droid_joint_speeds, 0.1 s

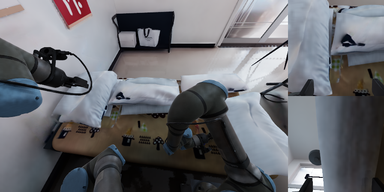R joints -52 -144 -133 -103 20 -72, 374 -507 112, 30 -95 10, 3 -10 -99, 87. L joints -45 -54 -110 -85 72 40, 373 375 570, 49 1 -87, 3 -100 0, 88. Camera 68 -3 907, 62 11 -78, 12 -99 -5

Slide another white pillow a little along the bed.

[0.17, 0.01, -0.05, 0.17, 0.16, -0.14, 0.00, 0.00, 0.00, 0.00, 0.00, 0.00, 0.00, 0.00]
